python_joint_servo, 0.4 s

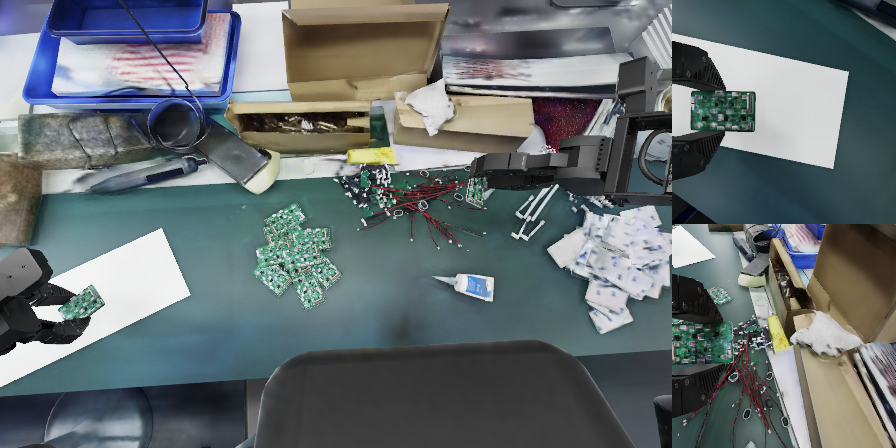R joints -14 -101 29 -126 -152 30 -16, 364 -220 184, 27 60 -75, -13 -75 -64, 43. L joints -50 123 -81 -136 37 34 -32, 202 469 81, 12 -4 -99, -83 -55 -8, 43. Camera 140 29 777, 26 -2 -97, -6 -100 0
right.servo_j([-0.242, -1.761, 0.509, -2.193, -2.661, 0.527, -0.277])
right.gripper.move(0.043)
left.servo_j([-0.864, 2.139, -1.411, -2.370, 0.644, 0.591, -0.565])
left.gripper.move(0.043)

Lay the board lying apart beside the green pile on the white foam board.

right.servo_j([-0.241, -1.300, 0.487, -2.439, -2.961, -0.200, -0.832])
right.gripper.move(0.030)
left.servo_j([-0.742, 2.044, -1.474, -2.153, 0.394, 0.384, -0.651])
left.gripper.move(0.030)
